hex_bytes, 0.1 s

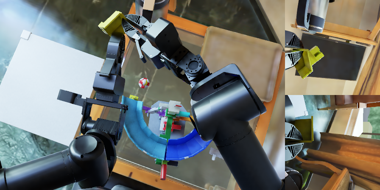R -33 705 313, -64 39 66, 68 -11 73, 4. L -60 740 288, 18 -12 98, -21 -97 -8, 3. Camera 1086, 0 98 19, 100 0 0

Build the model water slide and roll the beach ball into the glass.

7EF80A7FC8057F77F2FFF7FC7FC7FF800800800FFF
